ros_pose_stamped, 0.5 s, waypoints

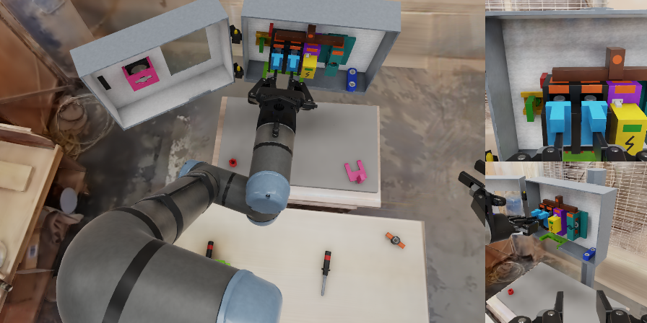R 448 -280 1215, 74 53 -41, 58 -82 0, 34. L 699 33 1126, 97 -10 -20, -10 -99 0, 31. Camera 247 80 1769, 35 5 -94, 5 -100 -3
right_pose: {position: {x: 0.4482, y: -0.2805, z: 1.2149}, orientation: {x: -0.801, y: -0.254, z: -0.516, w: 0.164}}
right_gripper: {position: 0.0343}
left_pose: {position: {x: 0.6985, y: 0.0330, z: 1.1257}, orientation: {x: 0.774, y: -0.040, z: 0.631, w: 0.034}}
left_gripper: {position: 0.0313}

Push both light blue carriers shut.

right_pose: {position: {x: 0.4488, y: -0.2799, z: 1.2151}, orientation: {x: -0.802, y: -0.252, z: -0.517, w: 0.163}}
right_gripper: {position: 0.0340}
left_pose: {position: {x: 0.7038, y: 0.0324, z: 1.1235}, orientation: {x: 0.776, y: -0.040, z: 0.629, w: 0.032}}
